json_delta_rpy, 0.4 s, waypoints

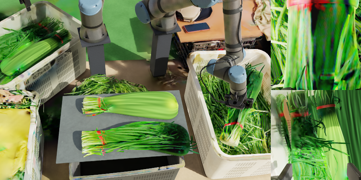R -254 -554 487, 0 1 -100, 92 39 0, 87. L 577 450 259, 4 31 -95, -64 -72 -26, 66. Camera 1280 -354 1481, -61 19 -77, 27 96 3

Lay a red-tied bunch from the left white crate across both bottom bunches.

{"right": {"grip": 1.00}, "left": {"position": {"x": -8.6, "y": -4.8, "z": 160.2}, "rotation": {"roll": -16.8, "pitch": 2.1, "yaw": 1.0}, "grip": 0.31}}
